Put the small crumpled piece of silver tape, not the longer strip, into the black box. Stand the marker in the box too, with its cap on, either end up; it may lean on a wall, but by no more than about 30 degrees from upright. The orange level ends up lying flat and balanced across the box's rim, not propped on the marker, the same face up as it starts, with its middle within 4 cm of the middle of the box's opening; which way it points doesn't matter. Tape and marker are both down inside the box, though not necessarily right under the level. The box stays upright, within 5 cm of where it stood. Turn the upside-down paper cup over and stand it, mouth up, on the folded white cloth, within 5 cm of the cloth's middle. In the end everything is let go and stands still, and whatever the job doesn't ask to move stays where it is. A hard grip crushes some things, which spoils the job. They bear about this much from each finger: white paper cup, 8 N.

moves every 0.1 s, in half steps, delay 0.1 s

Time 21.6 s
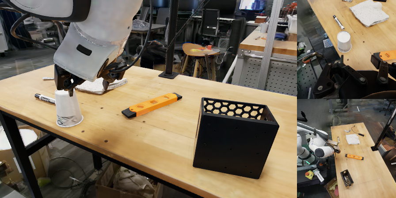C526 R464551362466577553584500554080e416434260

R449502513517482512500
R458504511516484510500
R466506509513486510500
R471506508510488510500
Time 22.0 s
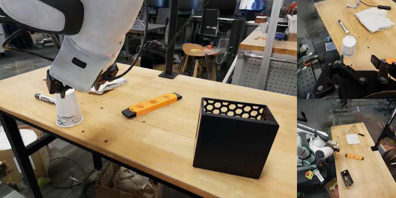C526 R459553364460573556581499558080e418435259

R471508508510488510500
R471508508509488508500
R472506507509488508500e513494526
R478502505508490507500e509496521
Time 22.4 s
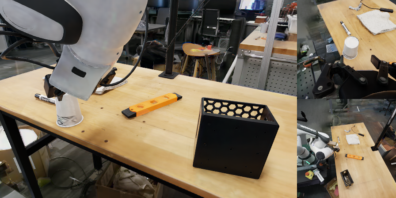C526 R456555365457570557580499560080e420434261

R484498505505490506500
R488494504505492506500
R488490504505492506500
R491490505505494503500
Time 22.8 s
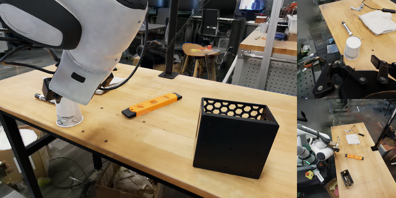C526 R455556365455569557579500562080e421434263

R497490505504494502500
R500494503
R501496502
hold
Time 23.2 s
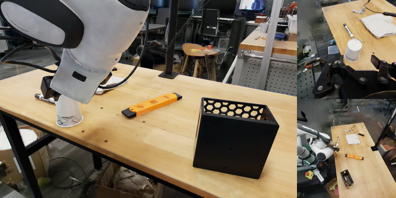C526 R454555365453567557577499564080e421434263

hold
hold
hold
hold
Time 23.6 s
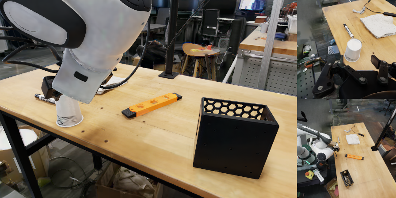C526 R454555365453567557577500564080e421434264

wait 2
R495502504
R492504509
R490506510
R486508514
R484510515
R486512514
